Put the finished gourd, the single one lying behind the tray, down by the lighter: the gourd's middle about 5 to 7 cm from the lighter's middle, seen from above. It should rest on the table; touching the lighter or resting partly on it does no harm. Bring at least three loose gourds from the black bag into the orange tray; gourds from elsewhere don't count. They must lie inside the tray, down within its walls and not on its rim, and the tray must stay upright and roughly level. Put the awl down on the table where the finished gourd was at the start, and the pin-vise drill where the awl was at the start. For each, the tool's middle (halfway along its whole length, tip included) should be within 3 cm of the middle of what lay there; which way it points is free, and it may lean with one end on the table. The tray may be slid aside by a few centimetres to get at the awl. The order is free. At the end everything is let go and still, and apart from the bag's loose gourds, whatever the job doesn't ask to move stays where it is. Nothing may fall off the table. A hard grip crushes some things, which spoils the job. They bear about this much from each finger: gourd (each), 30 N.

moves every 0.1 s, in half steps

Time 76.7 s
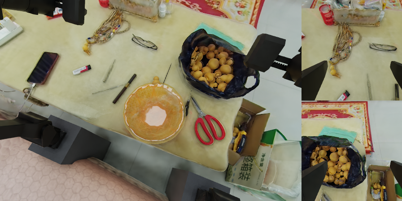C569 R574572304528563572592502462087 L441577353525568569594501465086

R490512501496498502500 L514510493496508504500
R480524502490498503500 L527520486494516506500
R454554503480496506500 L558546470489536513500
R432574505473492508500 L583566456483550519500
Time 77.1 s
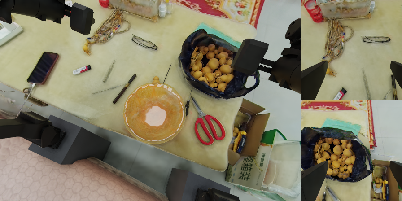C569 R567578305524570567593502464086 L449583349532574560586504449086

R418590506467490511500 L602580446478562526500
R414594507463490511500 L606582442478566526500
R424582504469492508500 L608582442478568526500
R440566503474494506500 L608580444478566526500
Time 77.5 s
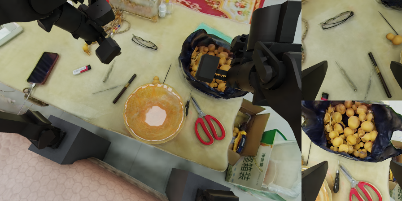C569 R551595305515585550596501470086 L470600337538588529553505416086

R462544503484496505500 L591566451482556521500
R476528502490496503500 L575556458485546517500
R490512501 L548536474491530511500
R498504500 L531522486495520508500
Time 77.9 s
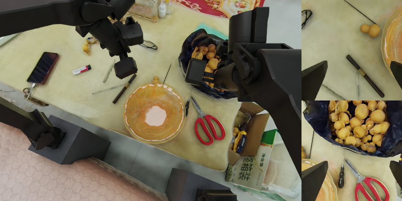C569 R547600305513588545596500473086 L482610330533594510527500404086

L514508495498508504500
L506500498
hold
hold
hold
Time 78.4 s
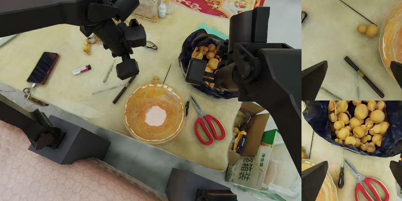C569 R547600305513588545596500472086 L484611329533594508524500403086

L506506502492488503462
L512508501486476505462
L524520498469450512477
L534530497457430517500
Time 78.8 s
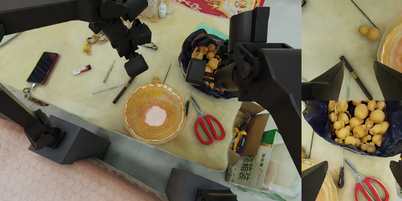C569 R547600305513588545596500472086 L487614329525597502547490412045

L542532497451418518509
L542534495449416520500
L542534495447416520500
L542536495447416520500
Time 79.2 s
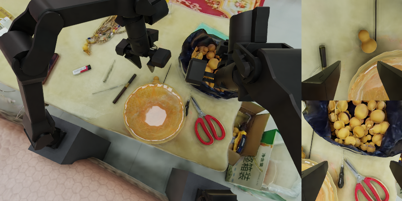C569 R547600305513588545596500472086 L495621328515597480589478460049

L540532497453424518500
L536528497459434517500
L524518496473454512500
L516510497483470507500
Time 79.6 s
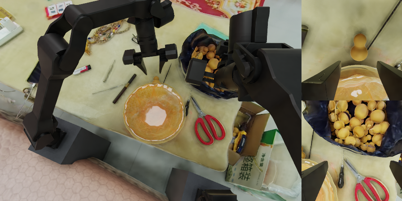C569 R547600305513588545596500472086 L501626328516592465599485503049

L508506499492488503500
hold
hold
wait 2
L503518490
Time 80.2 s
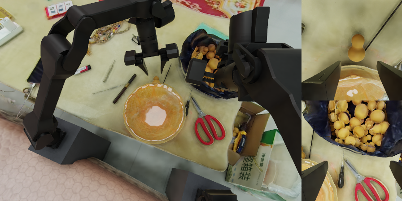C569 R547600305513588545596500472086 L502627328517592463599485508049

L506534477
L510552469
L512560471
L510546479
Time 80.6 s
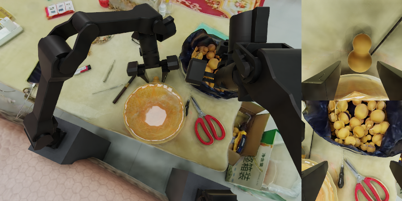C569 R547600305513588545596500472086 L504636322517592463599485508049

L507528487
L502512496500500500495
L500504498500500500495
L500500500498498500492
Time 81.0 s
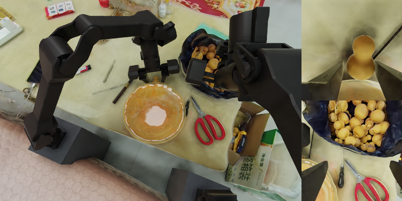C569 R547600305513588545596500472086 L504639321516592463599485508040

L500500500500498500492
L500500500500500500492
L500502500500500500492
L502500500500500500495
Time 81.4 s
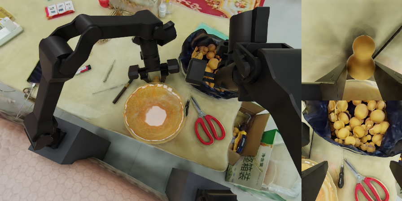C569 R547600305513588545596500472086 L504639321517591463599485508032

L500500498500500500492
L500500498500500500495
L498502500500500502495
L499490512500500500506
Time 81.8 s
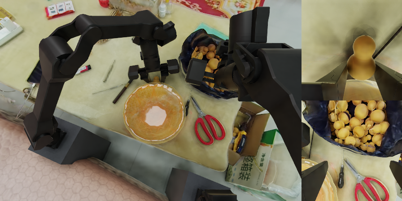C569 R547600305513588545596500472086 L504639321517592463599485508031

L500478522
L501464534
L501452540
L500438528502500498500
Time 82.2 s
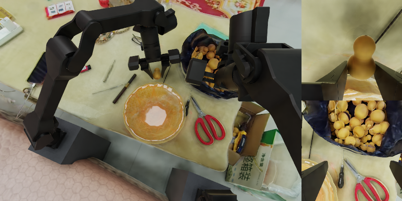C569 R547600305513588545596500472086 L505632327517591463599485509031

L499432514506502494500
L500448502504500496500
L500464500
L498484500
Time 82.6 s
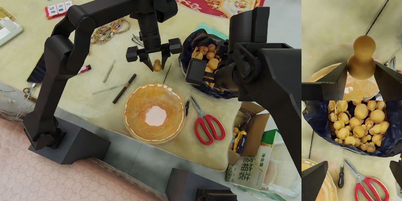C569 R547600305513588545596500472086 L505622329519592465598483508031

L500494500
hold
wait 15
L480504500
L462504499
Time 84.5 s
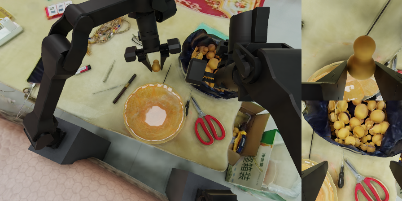C569 R547600305513588545596500472086 L502622329519592465598483509031

L417510496
L383512495500502502500
L357516495
L351514493500500502500
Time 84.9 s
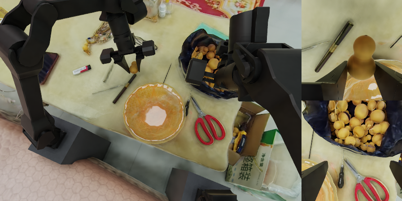C569 R547600305513588545596500472086 L479623327519592464598483508031

L349514491498500504500
L349514491
L347514494500500504500
L347514492
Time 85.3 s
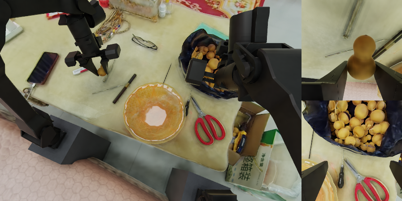C569 R547600305513588545596500472086 L448625326518592464598484509031

L361524495498500504500
L375534493
L429550495
L474562498
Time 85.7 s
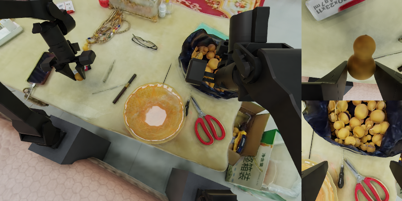C569 R547600305513588545596500472086 L428632324517591463599485508031

L500548500
L500530500
L500514498500500500520
L500508500500500500520
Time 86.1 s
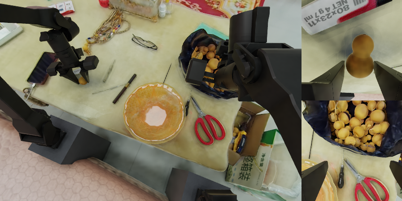C569 R547600305513588545596500472086 L429638325517592463599485508046

L498502500500500500512
hold
hold
hold
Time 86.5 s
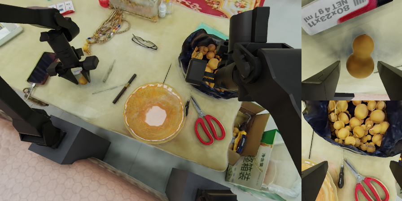C569 R547600305513588545596500472086 L429638325517592463599485508050

hold
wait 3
R501510508494502506460 L500484500
R501520518487502511460 L500466498
R505538538472502522467 L500434500514512505500
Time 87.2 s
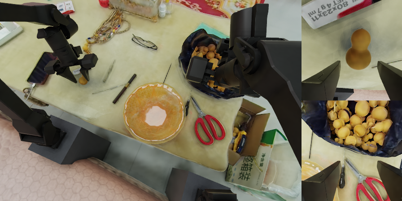C569 R547603308509592539596503471040 L429634325516592464599485507050

R508554552462504531489 L498414502531522510500
R508556554460504533509 L498406504547534512500
R506550548464502529500 L498408502555540516500
R505532534475502520500 L500432502543534513500
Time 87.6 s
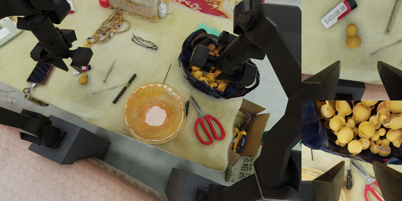C569 R549613317490598514592515465039 L428616325503600492598496481050

R504520522485502511500 L498458500527520508500
R501508510494500504500 L500482500510508503500
L500494500
hold
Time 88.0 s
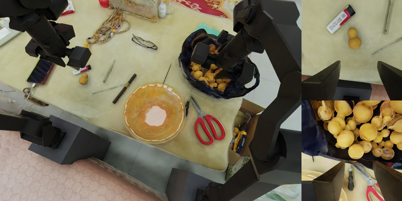C569 R549615319486599510592516464039 L428613325500600499597500474050

hold
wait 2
R496518502
R492538505
R490552507
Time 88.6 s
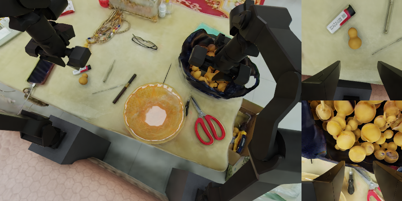C569 R548620320486599510592516465039 L428612325500600499597500474050

R488558507
R494544504500498500500
R494530502
R500512502500500500495
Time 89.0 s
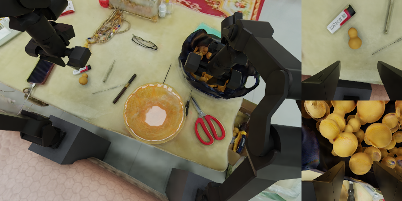C569 R547627320486599510592516465038 L428612325500600499597500474050

R500504500500500500495
R500500500500500500492
R500500500500502500492
R500502500498500500495
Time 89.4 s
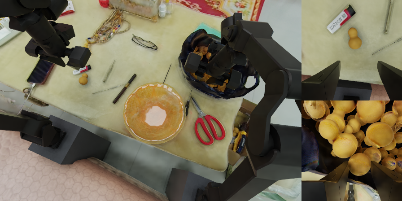C569 R547628320486599510592516465029 L428612325500600499597500474050

R500502500498500500492
R500500500500500500495
R500500500500500500495
R502488498500500500506
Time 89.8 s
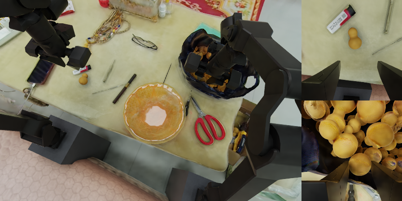C569 R547627320486599510592516465027 L428612325500600499597500474050

R504474498
R504454498
R504440496
R504432496
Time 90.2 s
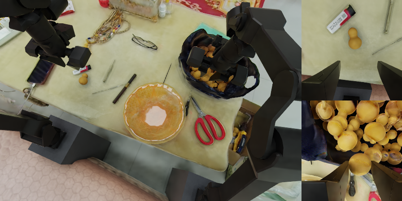C569 R547619320486599510592516465027 L428612325500600499597500474050

R500430498
R500448500
R500468498
R500486500
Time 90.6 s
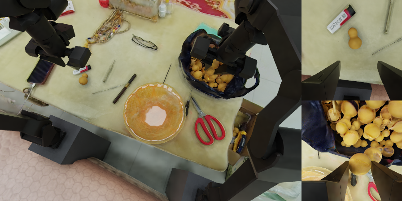C569 R548609320486599510592516465027 L428612325500600499597500474050

R498494502
hold
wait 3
R483500489502486498500
R468502480502472494500
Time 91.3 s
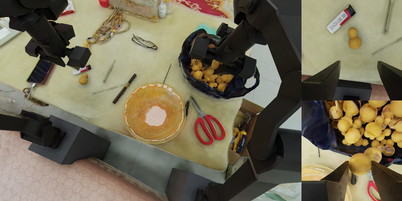C569 R546609319486599509594516470027 L428612325500600499597500474050

R431504457505438486500
R401506439506410479500
R382508427510392473500
R376506425512386473500
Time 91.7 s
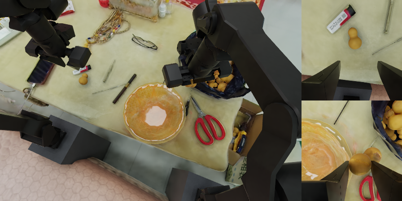C569 R525610306493599508594503533027 L428612325500600499597500474050

R374506421510384471500
R374504423510384471500
R382518427510392475500
R393532434510400477500
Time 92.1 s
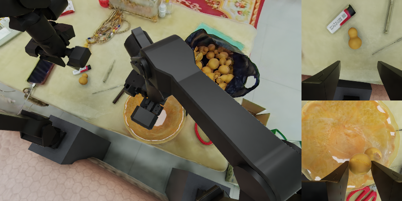C569 R501613291501599514542487590027 L428612325500600499597500474050

R431562459507436485500
R464584481503466492500
R492582497502492498500
R498572500
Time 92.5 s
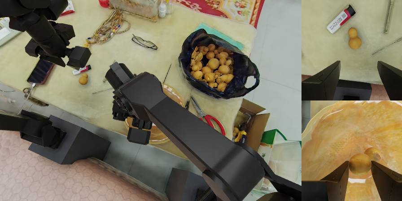C569 R494627286503599516519483597027 L428612325500600499597500474050

R498546500
R498530500
R500514500500500500518
R502506500500500500518
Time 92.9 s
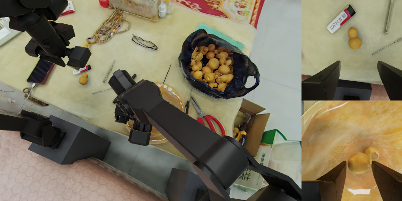C569 R495633286503599516519483597041 L428612325500600499597500474050

R500502500500500500511
hold
hold
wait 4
R502482498
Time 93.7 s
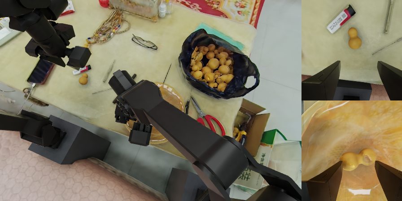C569 R495633286503599516520483597044 L428612325500600499597500474050

R504466496
R525442512502486500500
R548430530502474498500
R582438556502464496500
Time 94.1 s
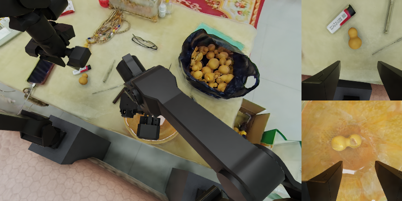C569 R502622290502599517509483598044 L428612325500600499597500474050

R603452568502458494500
R618468575502456496500
R616476577504454496500
R618482577502454496500
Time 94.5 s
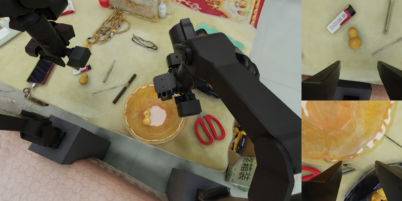C569 R524616305497599517479483596044 L428612325500600499597500474050

R618480579502454494500
R616480575502456494500
R614482574502456496500
R591500563500466496500
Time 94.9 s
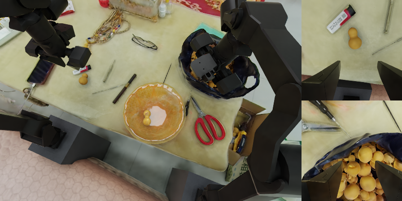C569 R547613320493599516451483586044 L428612325500600499597500474050

R568516555500474498500
R533526534500484498500
R509528517500492500500
R498516504
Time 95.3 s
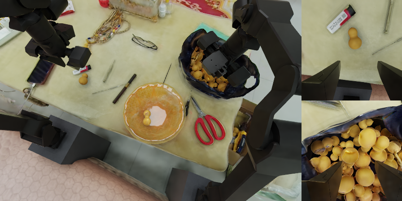C569 R554618326492599515443483580044 L428612325500600499597500474050

R500506500
hold
hold
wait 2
R510516499
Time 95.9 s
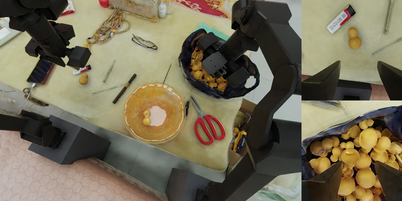C569 R554619326492599514443484581044 L428612325500600499597500474050

R520534496
R518550501500502500500
R510558505
R503546508
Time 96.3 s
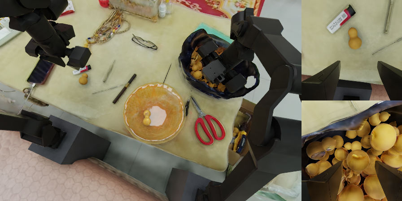C569 R557629326492599514444483581044 L428612325500600499597500474050

R500530506
R498510504502500500495
R500504502502500500495
R500500500500500500492
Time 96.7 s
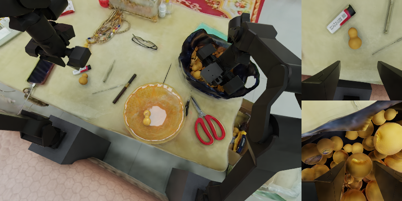C569 R557632326492599515444483581037 L428612325500600499597500474050

R500500500500500500492
R500498500500500500495
R500500500500500500492
R500498502500500500495
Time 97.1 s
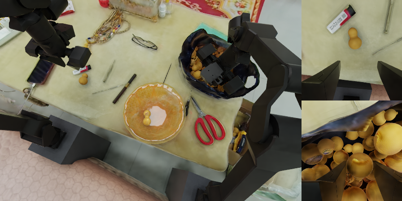C569 R557631326492599515444483581033 L428612325500600499597500474050

R500498500500500500495
R502486498500500500506
R502474494
R502452494
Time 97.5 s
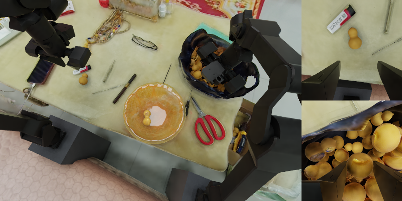C569 R557628326492599514444484581033 L428612325500600499597500474050

R501442492
R502432496
R500426496
R500444498
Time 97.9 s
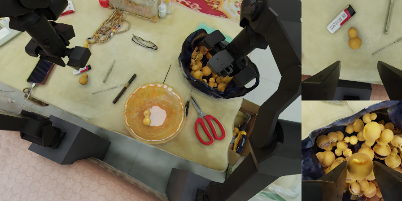C569 R557615325492599515444483581033 L428613325500600499597500474050

R498462498
R498484498
R500494500
hold
